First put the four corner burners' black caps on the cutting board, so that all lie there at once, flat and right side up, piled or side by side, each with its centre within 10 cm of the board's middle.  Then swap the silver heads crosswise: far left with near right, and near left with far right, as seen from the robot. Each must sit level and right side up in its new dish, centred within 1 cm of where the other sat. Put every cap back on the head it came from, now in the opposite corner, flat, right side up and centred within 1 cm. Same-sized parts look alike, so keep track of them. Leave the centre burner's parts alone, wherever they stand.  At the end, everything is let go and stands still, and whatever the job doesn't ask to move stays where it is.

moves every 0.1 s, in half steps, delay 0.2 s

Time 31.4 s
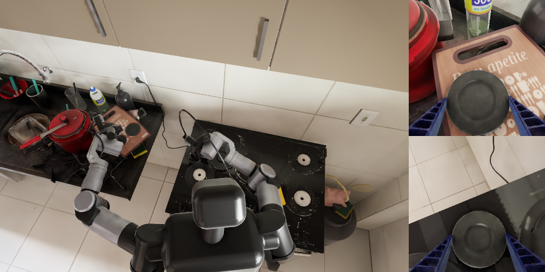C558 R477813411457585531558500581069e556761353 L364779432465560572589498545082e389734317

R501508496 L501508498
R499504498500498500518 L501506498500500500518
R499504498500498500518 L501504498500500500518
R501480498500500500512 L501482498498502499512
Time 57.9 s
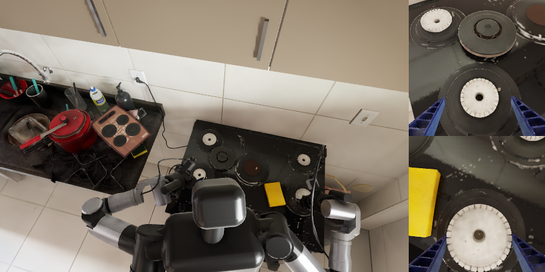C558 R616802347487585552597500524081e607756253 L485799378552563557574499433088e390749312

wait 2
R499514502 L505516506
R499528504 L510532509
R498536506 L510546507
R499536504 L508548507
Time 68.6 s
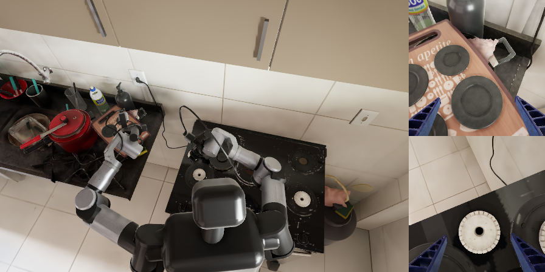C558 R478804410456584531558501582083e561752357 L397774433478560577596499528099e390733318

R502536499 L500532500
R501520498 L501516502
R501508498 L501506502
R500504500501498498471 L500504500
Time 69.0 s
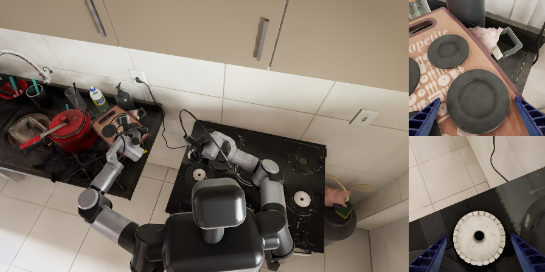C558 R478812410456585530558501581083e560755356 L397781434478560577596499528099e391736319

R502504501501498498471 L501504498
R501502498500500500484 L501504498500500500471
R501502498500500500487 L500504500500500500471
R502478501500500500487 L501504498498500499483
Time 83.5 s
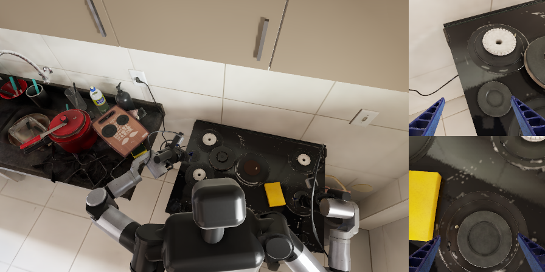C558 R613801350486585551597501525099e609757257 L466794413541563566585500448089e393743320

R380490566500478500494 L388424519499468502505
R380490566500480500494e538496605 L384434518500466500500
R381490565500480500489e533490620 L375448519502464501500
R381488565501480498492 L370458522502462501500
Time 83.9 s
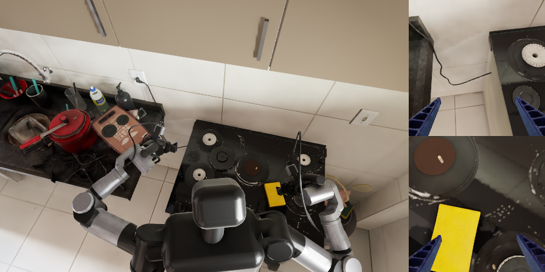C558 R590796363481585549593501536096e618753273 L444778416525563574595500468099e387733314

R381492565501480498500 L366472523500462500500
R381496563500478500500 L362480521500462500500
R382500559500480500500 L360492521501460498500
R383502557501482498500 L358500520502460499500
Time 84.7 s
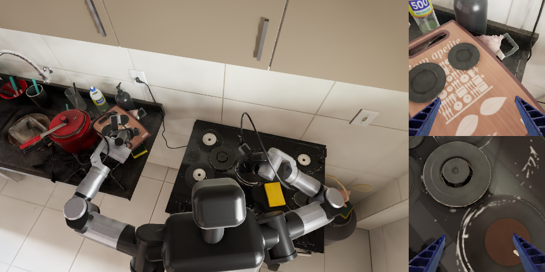C558 R540794389468584543580500560087e612749327 L388769426482560578597499523099e385727310

R375518542500482500500 L417506511501476498500
R376524538498482499500 L439504507500482500500
R376526538498482499500 L472502504500492500500
R377524541500482500500 L492504500
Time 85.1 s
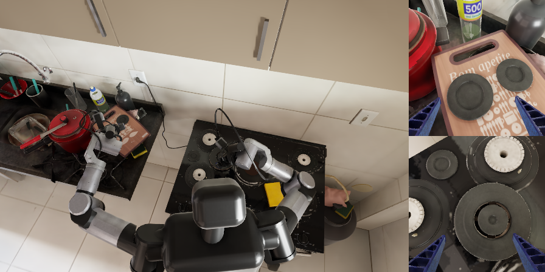C558 R516797397463584539572500569087e594756344 L369770429468560573591497542099e387729314

R389522536499484498500
R400522533499486498500
R427516526500490500500
R453512517498494499500
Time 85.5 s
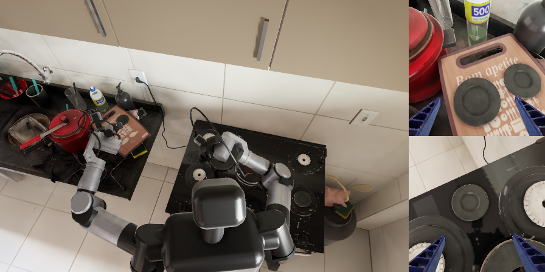C558 R488802406457584532561500579087e570757353 L366770430465560572589498545099e388730315

R480506511
R493504502
hold
hold
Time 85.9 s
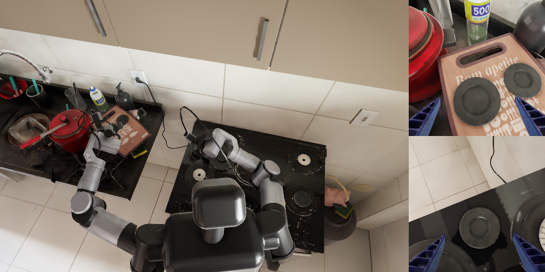C558 R479803409456585530557500582087e560755355 L366770430465560572589497545099e388730315

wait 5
R499516504 L497516503
R496532507 L495532509
R498546506 L493546508
R498550506 L494546507
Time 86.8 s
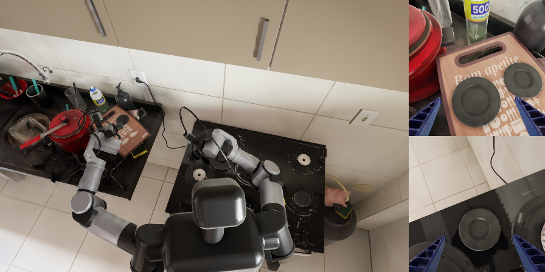C558 R478806409456585530557500582087e560756355 L366772430466560572589497545099e388731315

R499544502 L495540503
R502534501 L498530501
R502518501 L498514499
R502506499 L499506498
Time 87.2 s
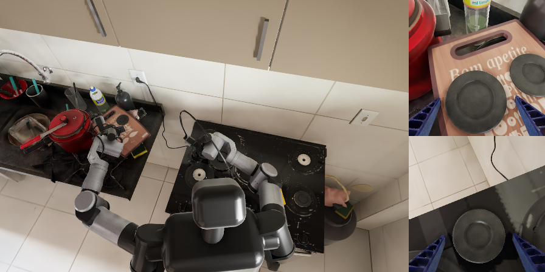C558 R478814410456585530557500582087e558759353 L365781432466560572589497545099e389735317

R503506497 L499506498
R503506497 L499506498
R505506497500502500470 L499506498498500499470
R505506497500502500470 L499506498498500499470
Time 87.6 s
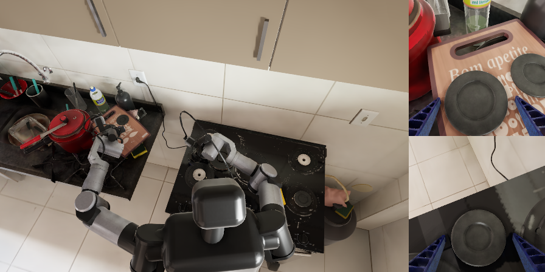C558 R478815411456584530557500582087e558760353 L365781432466560572589497545099e389735317

R505506497499500498483 L502504499500500500482
R504504499499500498488 L504504499500500500488
R504484499499500498488 L504480499498500499488
R504462499498500499488 L504456499498500499488
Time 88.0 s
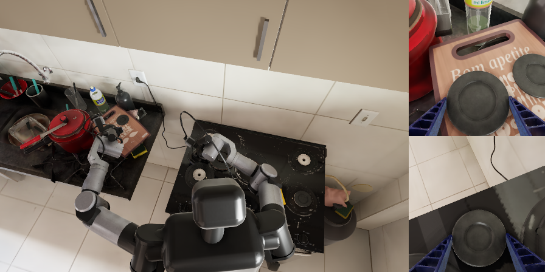C558 R477815410456584531557500582069e559760353 L364781432465560572589498545082e389735317

R527434500501504502490 L539434503502510501490
R552418501504508501490 L574424505504522501490
R589438495502514501490 L615450507501532502490
R609460491501516502490 L631472508501536502490
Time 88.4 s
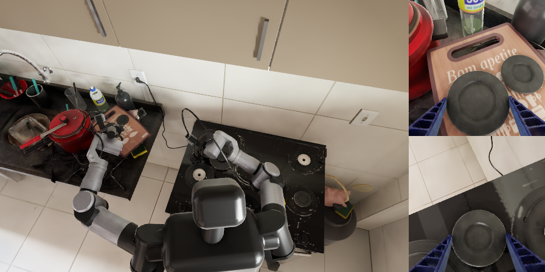C558 R483807409458585531559500580069e563758354 L370775431469561573591498541082e389732316

R622472488501516502490 L642484507499540502490
R620470488503516503490 L640482506499540502490
R622470488504518501490 L642488507502540501490
R622472488502518501490 L640494506502538501490
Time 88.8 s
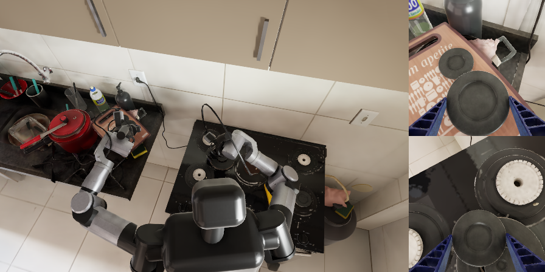C558 R507800407462585535569501573069e581757349 L397771432489562577599499515082e388730316

R622474488502518501490 L641504504500538500490
R624478491502518501490 L640510506502538501490
R624482489504518501490 L636520507502538501490
R626484492504518501490 L634528505502538501490
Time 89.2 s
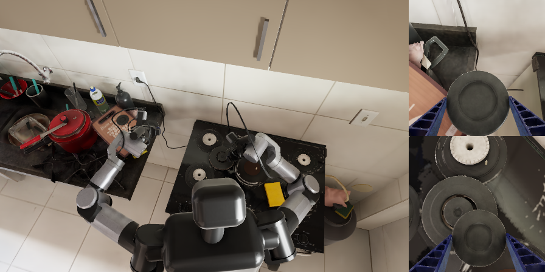C558 R533796404467586540578501563069e599755339 L427773432511563577599500487082e392733321

R626488490502518501490 L629536507502534501490
R626490490502518501490 L625544506500534500490
R626496490502518501490 L624550506502534499490
R630500491502520501490 L617554508502532499490
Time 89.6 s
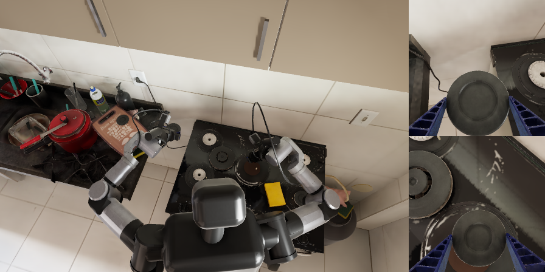C558 R560795401472585544585501552069e614751323 L455782433531564571592500460082e400739329

R632502491502520501490 L609554505501530498490
R630504491502520501490 L598546508502526499490
R630504491502520501490 L568530510502518501490
R630504491502520501490 L546518507500512500490
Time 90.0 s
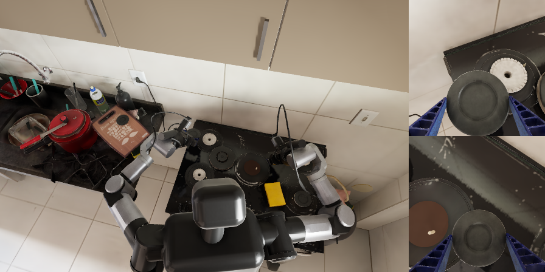C558 R587796398478585547591501541069e621749309 L480795433548563561579500439082e411747336

R617506493502518501490 L518502510
R604504494502516501490 L504494507
R576500498504512501490 L498490508
R552498499504510501490 L500488506
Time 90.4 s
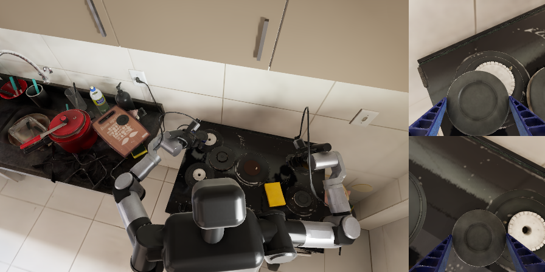C558 R612799395485586549596500529069e623748300 L489800433552564556574499432082e418749339

R524496503 L500488506
R507494506 L500490506
R500494506 L499492504
R498492506 L499496504
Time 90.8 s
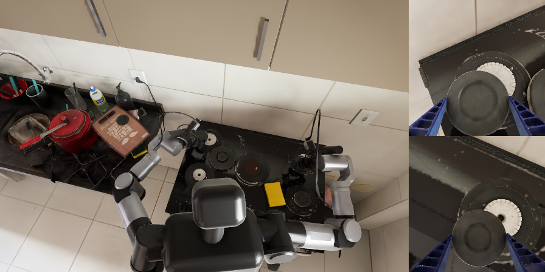C558 R621799394487585551597500524069e623748298 L489799433552564557574499433082e418749339

R498492506 L499496502
R498494506
R499496504
hold
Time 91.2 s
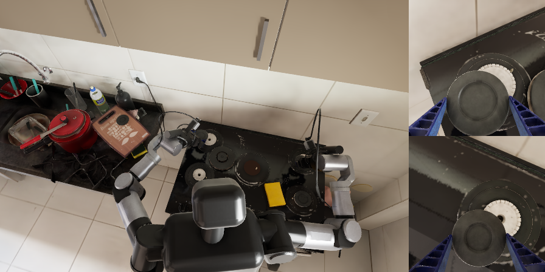C558 R621799395487585551597500524069e623748298 L489799433552563557574499433082e418749339

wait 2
R510508509 L514506502
R522514517 L530514505
R534524525 L551526503
R543528532 L559532505
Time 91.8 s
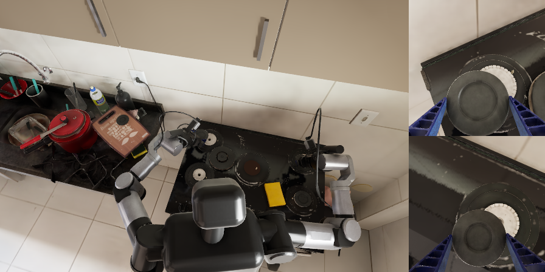C558 R622799396487584552597500524069e623749300 L490799434552563558574500433082e419749340

R532532524 L547536504
R521534515 L529538502
R509534505 L510538501
R504530499 L505534497
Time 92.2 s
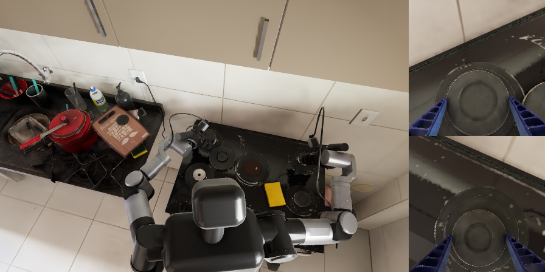C558 R629805402487584552597500524069e621749305 L500805435553563557574500433082e427752342

R502516499 L501520498
R502506499 L502510499
R501504498498500499518 L502504499500500500518
R501504498498500499518 L503504497500500500518
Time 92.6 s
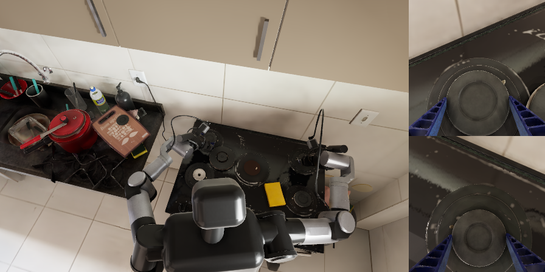C558 R630809402487584552597500524069e621751306 L501809435552563557574500433082e429754342

R501482498498500499512 L503480497500500500512
R501460498 L499458498
R494428484502502499500 L470428503502492501500
R491414462 L442416506500484500500
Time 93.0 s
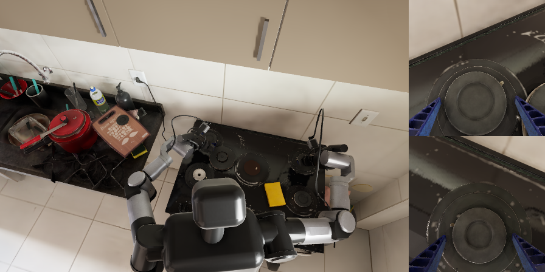C558 R630807402487585551597501524086e621750305 L501807435552563558574500433098e428753342

R483418430501504498500 L410422509500478500500
R478428406501508498500 L391432509502474501500
R475434396501508498500 L378440510501470502488
R475432396501510498500 L383440509499470502488
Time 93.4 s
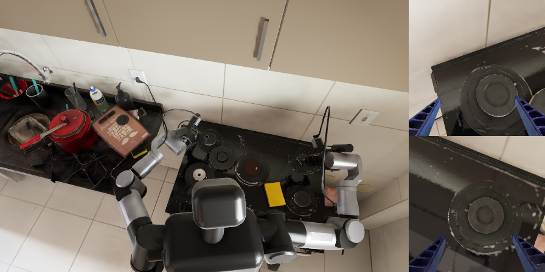C558 R627791391489585552598501520086e624745296 L486791437544563564583499444098e418746340

R477436410501508498500 L380444510500470500493
R480444419501506498500 L376446511500470500500
R486460442 L372456510500468500500
R491472460501504498500e497474460 L372462510500466500500
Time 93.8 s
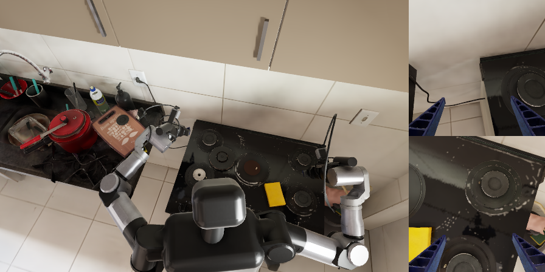C558 R622778371493585552599501513086e623746281 L460778440528563573593500464087e407739335

R496486480e502464465 L369472511502466501500
R500498494 L364478514502466501500
L361488513500464500500
L359492512501464498500
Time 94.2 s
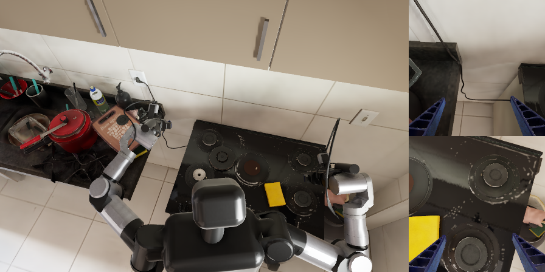C558 R621773364495585553599500510086e622742274 L433770442510562578599500488087e400734330

Re502476488 L359500510501464498500
Re502474486 L357504512502464499500
L370506509502466501500
L379506508500468500500
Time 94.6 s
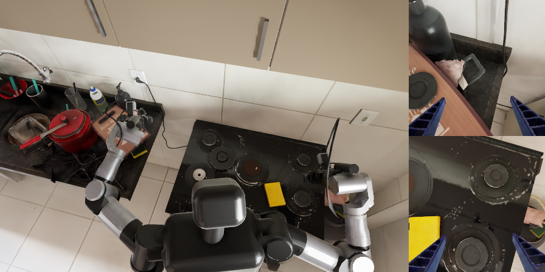C558 R620773364494585553599500511086e622740273 L404769445490561579599499514087e398732328

L419504507501478498500
L442504506501486498500
Re500484492 L474504503500494500500
Re500486494 L496502501
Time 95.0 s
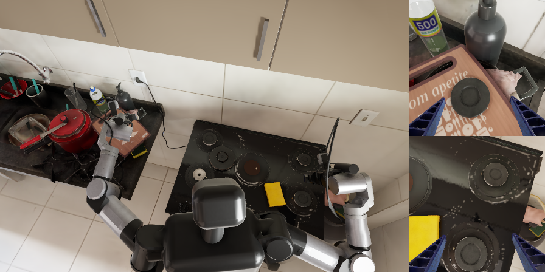C558 R620773364495585553599500510086e622739272 L383769447475560576595498532087e399732329

L504502501
hold
L502504501
hold
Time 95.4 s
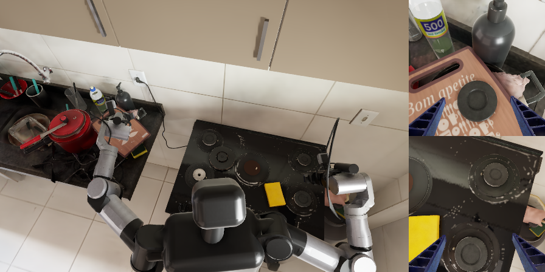C558 R620773364495585553599500510086e622738272 L381769447474560576594498534087e400732330

hold
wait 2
L499518504
L495534509
L496548507
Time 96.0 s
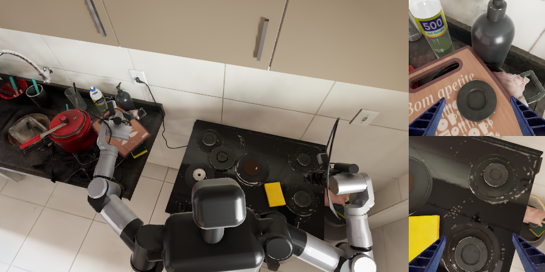C558 R620773364495585553599500510086e622738271 L381770447474560576594498534087e400732330

L494548505
L497542503
L498534501
L500518500
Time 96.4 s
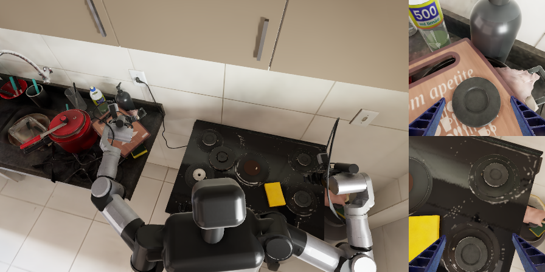C558 R620773364495585553599500511086e622738271 L380778449474560576594498534087e402736332

L501506498
L501504498
L499506498
L499506498500500500470
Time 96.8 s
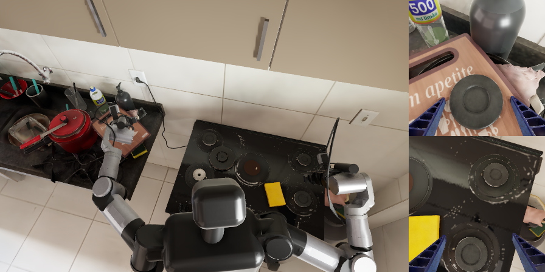C558 R620773364495585553599500511086e622738271 L380781449474560576594498534087e402737332

L499506498500500500470
L501504498498500499482
L501504498498500499488
L501482498500500500488
